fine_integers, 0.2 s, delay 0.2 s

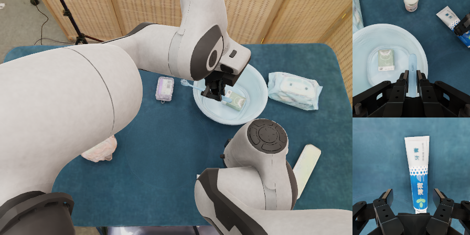R 332 -191 87, -1 0 -100, -100 -1 1, 67. L 538 -163 183, -15 -27 -95, -83 55 -2, 13. Camera 215 -33 807, 37 0 -93, 0 -100 0
33174,-19128,8742,22245,-22074,-188,6692,53792,-16294,18348,13506,-25300,2382,1279

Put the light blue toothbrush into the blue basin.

31369,-18962,6101,22689,-21666,-65,6681,53660,-24091,18652,13468,-23539,3204,33
